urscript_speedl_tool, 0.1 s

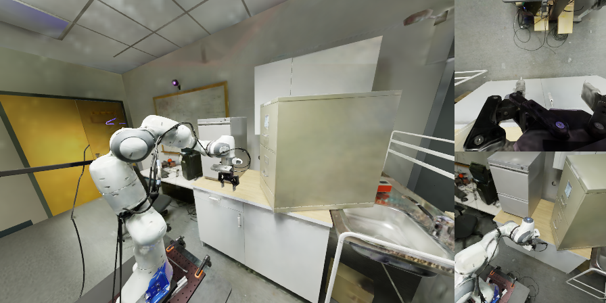R -16 433 742, -3 100 -9, -82 3 58, 80. Camera 658, -1 24 97, 100 6 0

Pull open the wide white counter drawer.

speedl(in_tool([-0.099, 0.211, 0.093, 0.98, -0.51, -0.36]), a=5)
rq_move(29)
